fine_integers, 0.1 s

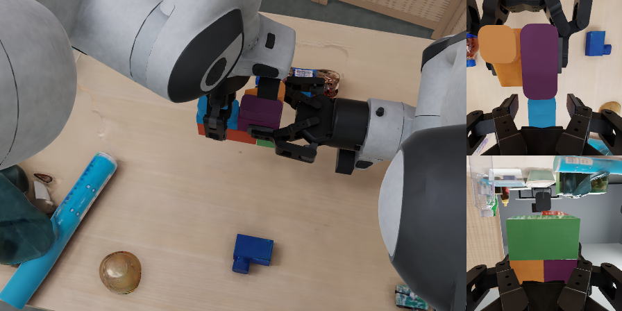R 480 -5 210, 0 100 0, -100 0 1, 59. L 465 48 214, -1 0 -100, -100 3 1, 62. Camera 76 -33 897, 42 7 -90, 17 -99 0
47955,-499,21038,-12028,12144,12131,5859,46451,4811,21380,21876,-22492,-75,6217

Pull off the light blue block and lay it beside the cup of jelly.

47955,-487,20870,-12043,12144,12118,1950,46399,4988,21551,21888,-22537,-62,6239
